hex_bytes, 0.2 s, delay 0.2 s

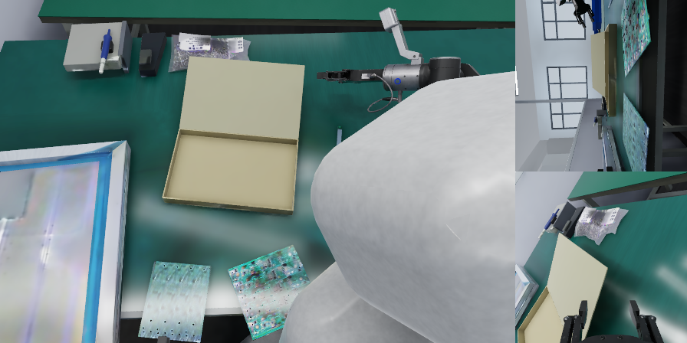R 170 755 696, -83 43 36, 56 68 48, 52. L -165 797 110, -2 0 100, 0 100 0, 3. Camera 852, 0 87 50, 100 0 0

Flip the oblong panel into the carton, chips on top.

8008008008008008003FD80886E7F2800800800935
